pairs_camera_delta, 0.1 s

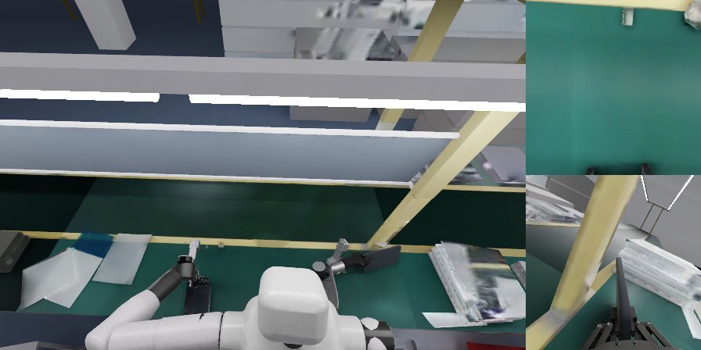R 507 395 1155, 97 -19 17, 23 41 -88, 12. L -308 519 1158, -1 60 80, 100 -4 4, 60. Camera 1245, 0 -63 -78

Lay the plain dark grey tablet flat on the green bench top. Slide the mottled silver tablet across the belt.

R: position x=-1 y=+0 z=-7 rotation rx=-0.3 ry=-0.4 rz=-0.9 grip=-12 | L: position x=+2 y=+6 z=-5 rotation rx=-0.4 ry=+0.3 rz=-0.1 grip=-1
